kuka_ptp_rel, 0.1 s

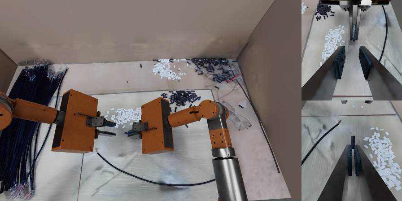R joints 135 -107 -79 -54 23 94 -83, 515 25 59, 0 67 -74, 100 -1 -1, 4. L joints -119 -94 112 -90 -44 97 53, 522 95 103, 0 -65 -76, -100 -1 1, 24. Camera 379 -3 615, 43 -7 -90, -5 -100 5

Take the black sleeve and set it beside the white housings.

R: PTP_REL {A1 0.08, A2 0.02, A3 0.31, A4 0.57, A5 0.61, A6 -0.17, A7 -0.75}
R: GRIP(0.0)
L: PTP_REL {A1 0.27, A2 -0.12, A3 -0.22, A4 0.13, A5 -0.30, A6 -0.51, A7 0.57}
L: GRIP(23.2)
